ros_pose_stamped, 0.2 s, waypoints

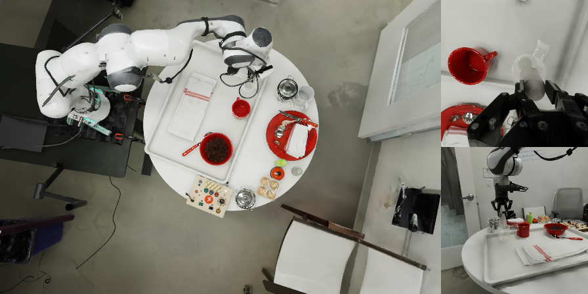R 738 240 170, -1 0 -100, 7 100 0, 36. Camera 675 -247 1351, -2 11 -99, 99 15 0
pose: {position: {x: 0.7376, y: 0.2403, z: 0.1699}, orientation: {x: -0.036, y: -0.999, z: -0.002, w: 0.003}}
gripper: {position: 0.0356}

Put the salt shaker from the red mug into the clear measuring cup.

pose: {position: {x: 0.7365, y: 0.2398, z: 0.1691}, orientation: {x: -0.036, y: -0.999, z: -0.002, w: 0.002}}
gripper: {position: 0.0000}
